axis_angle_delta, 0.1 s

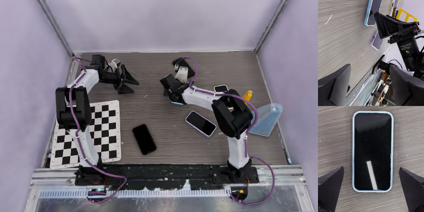R 417 -76 55, 73 -19 -66, -23 -97 2, 90. L 409 151 130, 21 -84 -51, 15 -49 86, 61. Camera -162 16 953, 48 1 -87, -1 -100 -2

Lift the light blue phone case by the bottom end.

right position: -0.3 -0.1 -1.6; rotation: 0.76 -0.51 -0.39 0.6
left gripper: 6.0
